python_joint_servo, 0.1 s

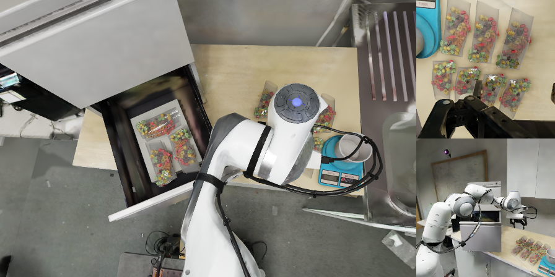R joints -38 23 13 -88 -10 121 -18, 629 -348 265, 13 -13 -98, 11 99 -11, 82. Camera 438 -208 952, 24 12 -96, 3 -99 -11
arm.servo_j([-0.672, 0.399, 0.219, -1.542, -0.168, 2.109, -0.307])
arm.gripper.move(0.082)

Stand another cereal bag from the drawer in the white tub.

arm.servo_j([-0.624, 0.282, 0.235, -1.609, -0.195, 2.025, -0.273])
arm.gripper.move(0.081)
